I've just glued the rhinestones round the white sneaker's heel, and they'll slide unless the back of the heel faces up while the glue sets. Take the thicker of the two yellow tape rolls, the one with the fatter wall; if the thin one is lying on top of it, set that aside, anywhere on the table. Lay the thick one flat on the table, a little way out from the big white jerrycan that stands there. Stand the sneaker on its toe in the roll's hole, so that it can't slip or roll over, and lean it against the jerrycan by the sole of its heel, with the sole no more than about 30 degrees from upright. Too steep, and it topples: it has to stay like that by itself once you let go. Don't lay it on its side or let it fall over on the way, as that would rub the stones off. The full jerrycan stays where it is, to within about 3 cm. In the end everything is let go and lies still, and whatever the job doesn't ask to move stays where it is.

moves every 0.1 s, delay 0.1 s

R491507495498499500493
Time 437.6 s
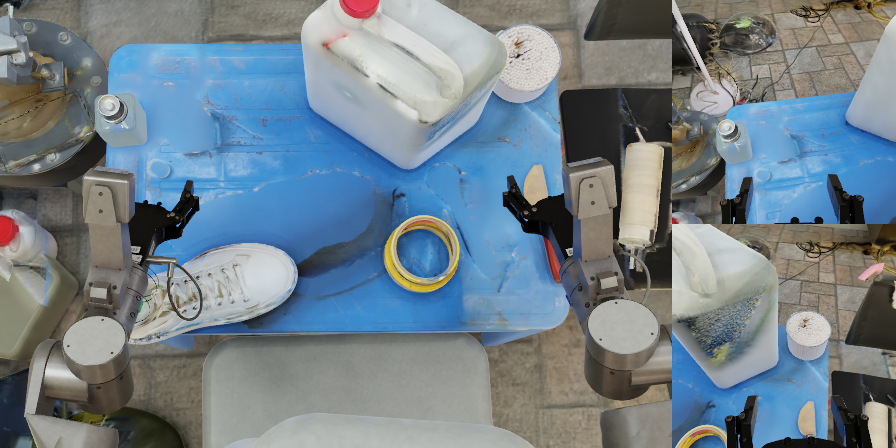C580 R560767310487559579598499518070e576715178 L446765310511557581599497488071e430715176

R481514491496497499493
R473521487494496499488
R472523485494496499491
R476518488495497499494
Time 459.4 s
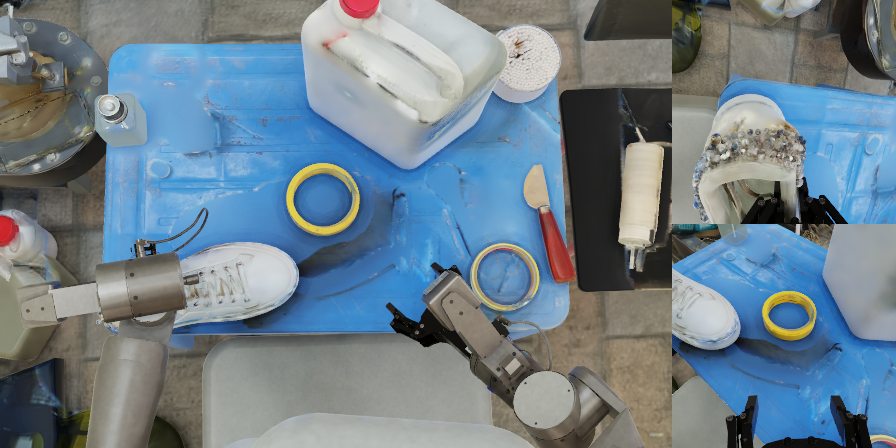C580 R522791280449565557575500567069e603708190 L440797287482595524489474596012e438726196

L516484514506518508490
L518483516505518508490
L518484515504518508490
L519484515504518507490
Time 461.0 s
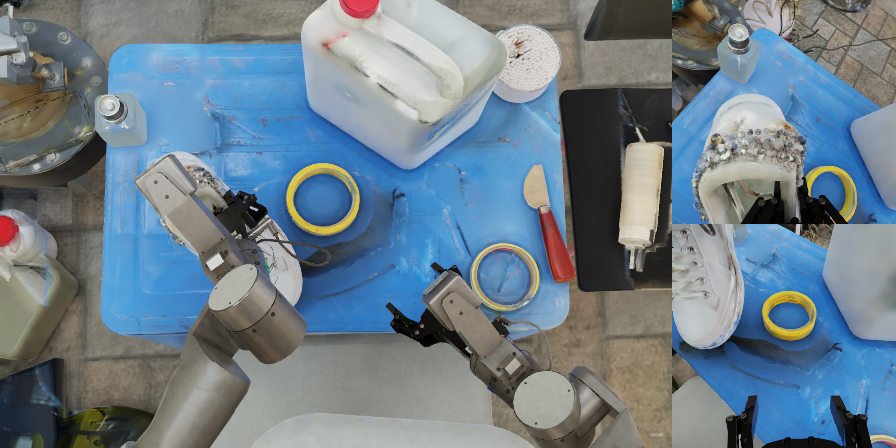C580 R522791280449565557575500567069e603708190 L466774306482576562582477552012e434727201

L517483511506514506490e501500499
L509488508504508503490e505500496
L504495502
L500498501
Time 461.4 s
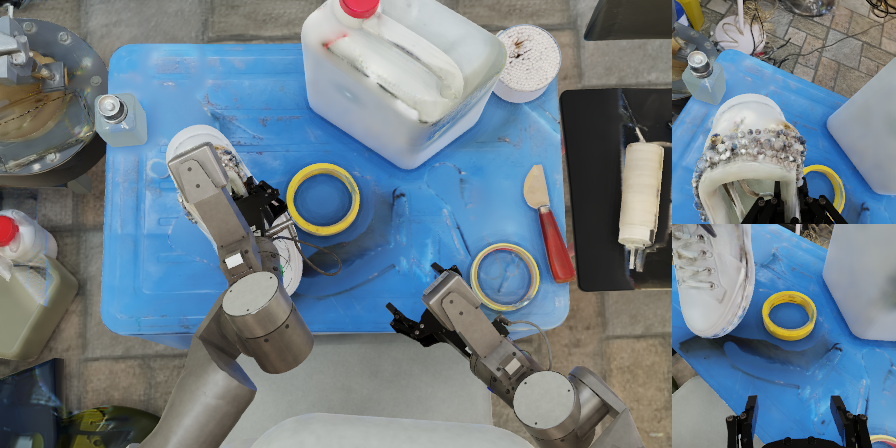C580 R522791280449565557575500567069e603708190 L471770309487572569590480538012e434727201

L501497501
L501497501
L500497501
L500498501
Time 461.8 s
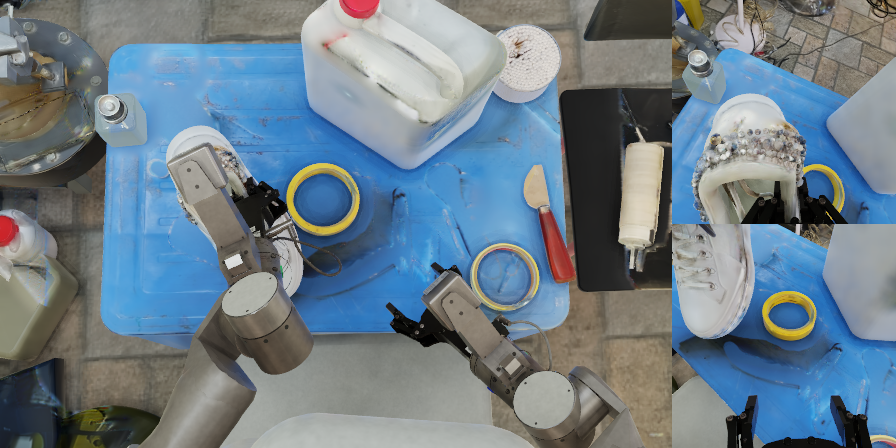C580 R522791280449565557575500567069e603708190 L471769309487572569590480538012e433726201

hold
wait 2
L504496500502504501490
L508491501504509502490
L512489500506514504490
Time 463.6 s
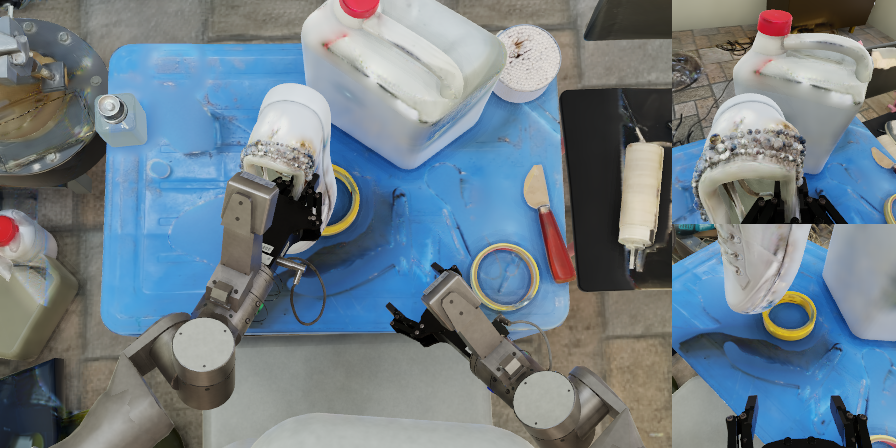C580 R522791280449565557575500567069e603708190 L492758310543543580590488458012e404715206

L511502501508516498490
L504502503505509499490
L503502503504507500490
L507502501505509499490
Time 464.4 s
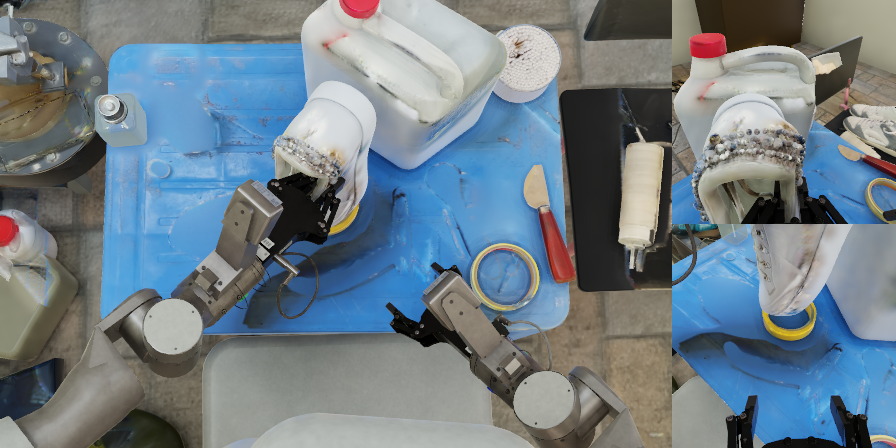C580 R522791280449565557575500567069e603708190 L500759310567530568573493432012e399712213

L504503502504507498490
L501502504502503499490
L499500504
L500498502
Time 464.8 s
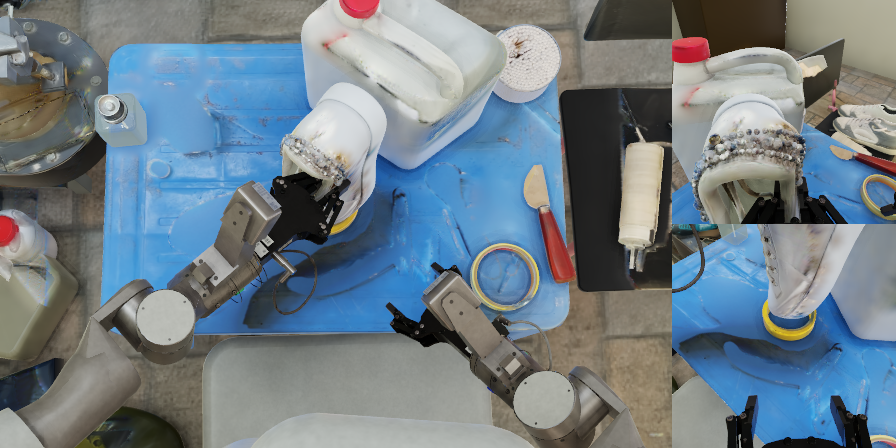C580 R522791280449565557575500567069e603708190 L501761310572526564567494426012e400713214

L500498501
L499498501
L500499501
L500499501
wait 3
L500505502
L500509504500499501490
L501513504500499502490
L502513503499500503490
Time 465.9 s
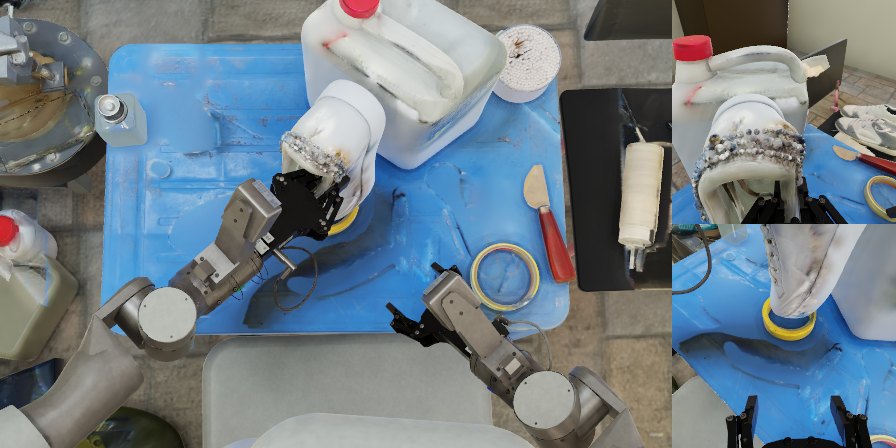C580 R522791280449565557575500567069e603708190 L501762311572526565568495427012e401713215

L501509501
L501507501
L502508501
L502508501499500501490
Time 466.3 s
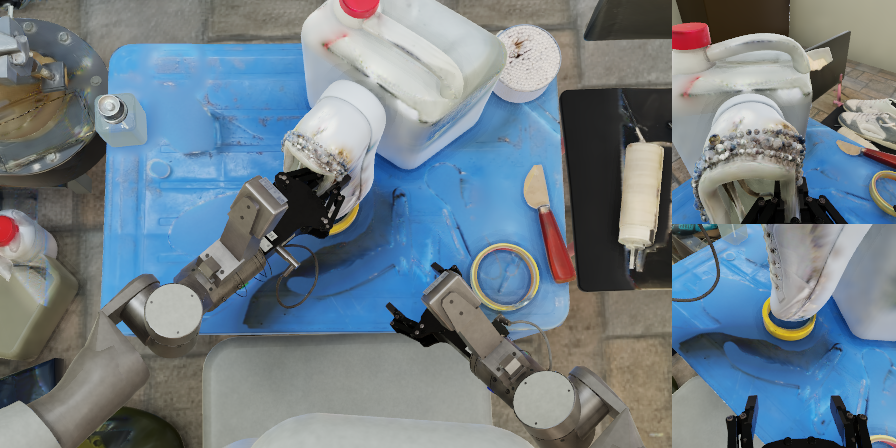C580 R522791280449565557575500567069e603708190 L501766312571528565568495427012e402714216

L502505500
L502506501498500501490
L502507502498500502490
L502507503
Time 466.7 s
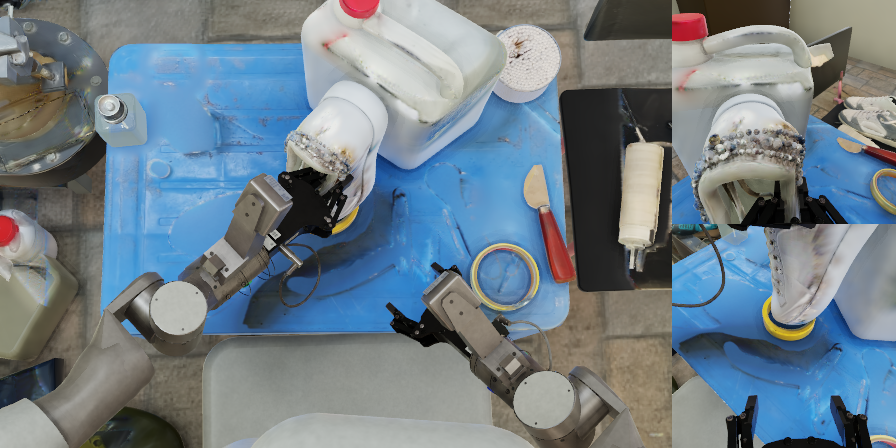C580 R522791280449565557575500567069e603708190 L502768313570531564569495427012e404715217

L502505501
L500504500
L500503499
L500503499
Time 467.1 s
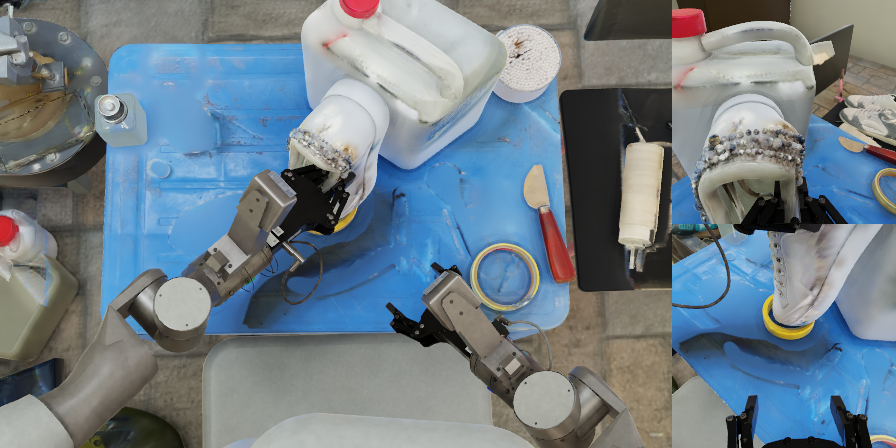C580 R522791280449565557575500567069e603708190 L503769314570531564569495427012e404716217

L500503499
L500503499
L499502499
L499502499
L499503499499501501523
L499502499499501501523
L499502499499500500519
L499502499
hold
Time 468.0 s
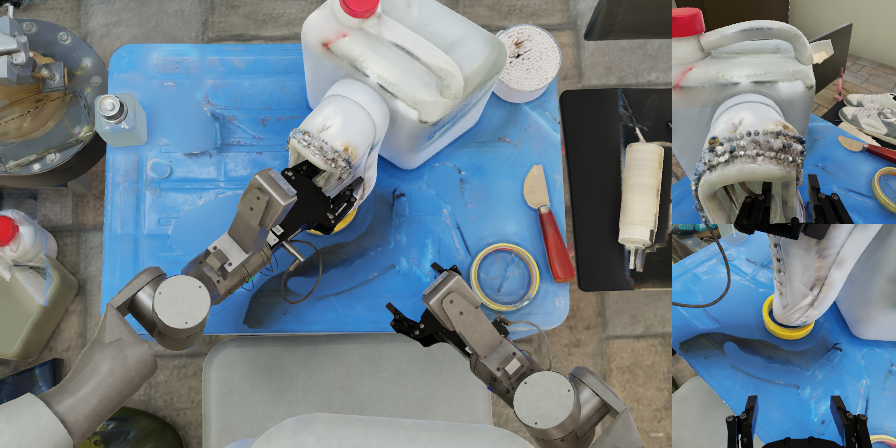C580 R522791280449565557575500567069e603708190 L503769314571531564568495427033e404715217

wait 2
L492498493
L485494487
L481492483
L482492484
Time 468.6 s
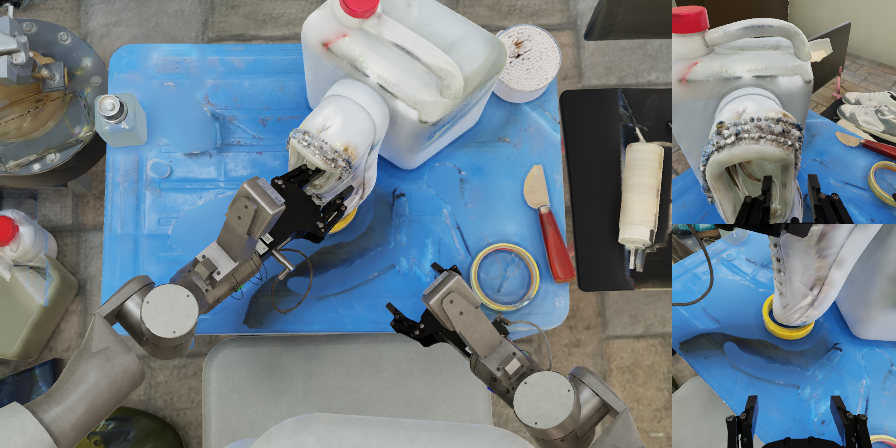C580 R522791280449565557575500567069e603708190 L498767309571531563568494427033e400713215

L485493486
L491495492
L493495494500500500537
L493495494500500500537
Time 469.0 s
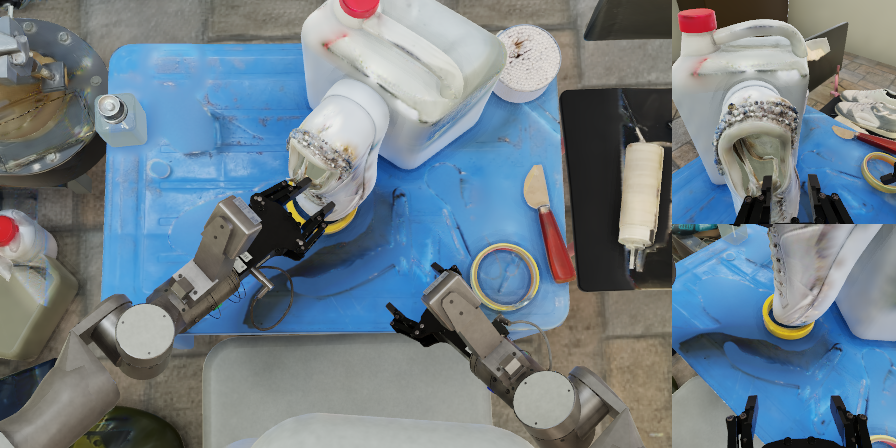C580 R522791280449565557575500567069e603708190 L494766305571532563568494427039e396709212

L493496494500500500525
L494497495500500500507
L494496496
L494496496
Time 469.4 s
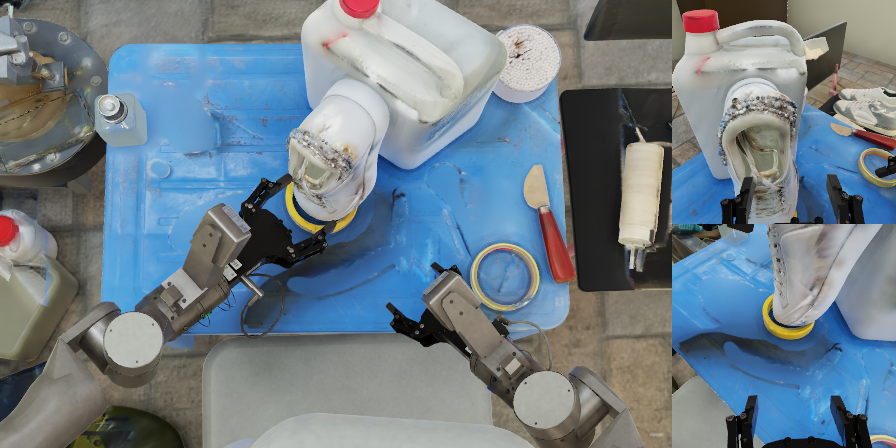C580 R522791280449565557575500567069e603708190 L491765303571532563568494427070e393706210

L495496496
L496497497
L498498499
hold
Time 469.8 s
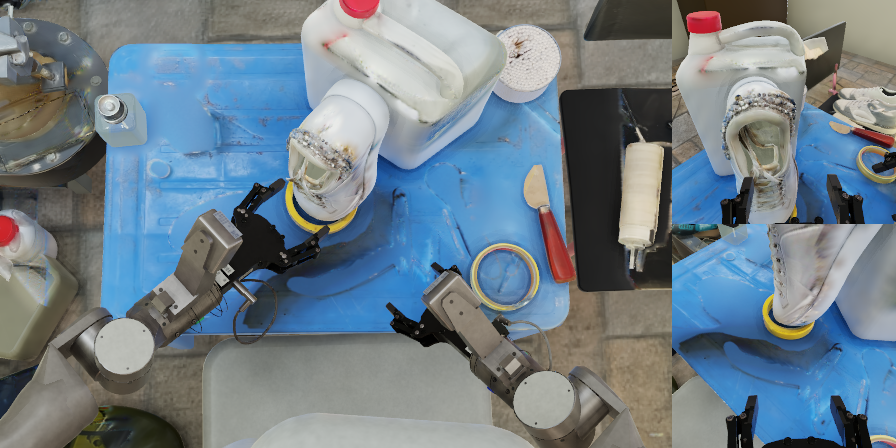C580 R522791280449565557575500567069e603708190 L489764301571532563568494427070e392704209

hold
hold
hold
hold
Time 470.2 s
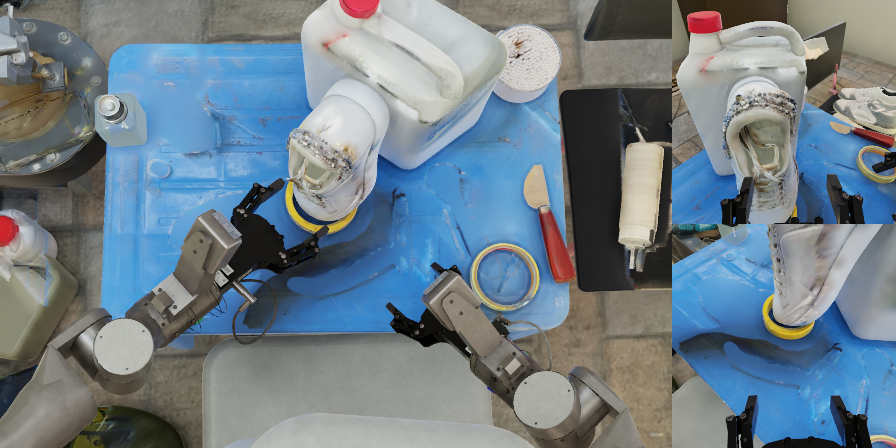C580 R522791280449565557575500567069e603708190 L489764302571532563568494427070e392704209

hold
hold
hold
hold
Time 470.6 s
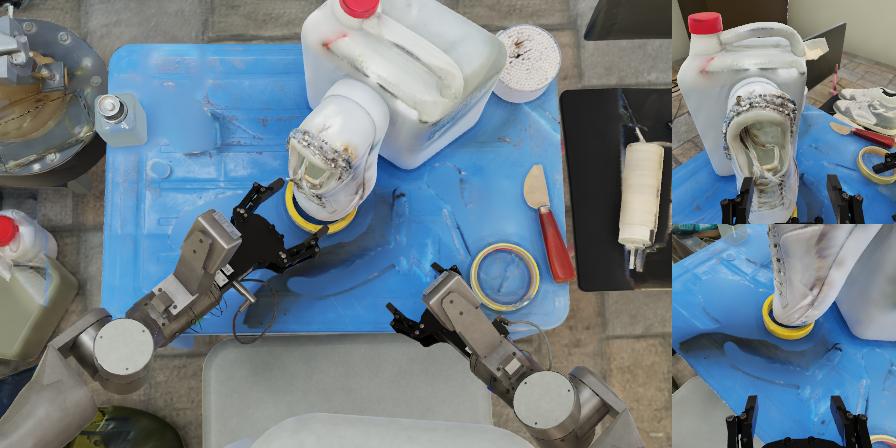C580 R522791280449565557575500567069e603708190 L489763302571532563568494427070e392704209

hold
hold
hold
hold
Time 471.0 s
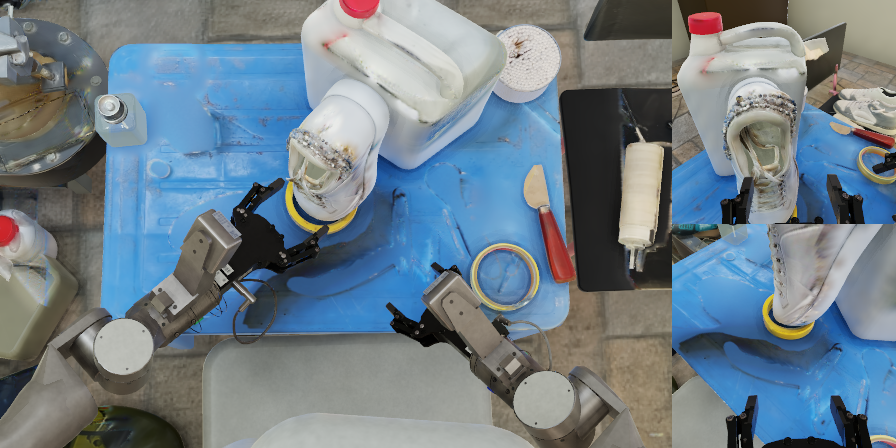C580 R522791280449565557575500567069e603708190 L489763302571532563568494427070e392704209

done
